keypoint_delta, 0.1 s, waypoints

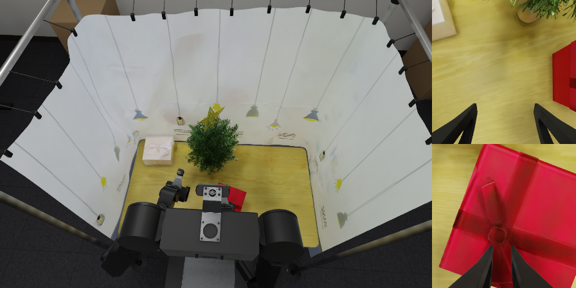R 39 1251 391, -1 88 47, 100 1 1, 19. L -164 1173 450, 15 87 48, 95 0 -31, 63. Camera 1380, 0 86 51, 100 0 0

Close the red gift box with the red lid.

R499502503511503494487503494 L500500500505500497496501501
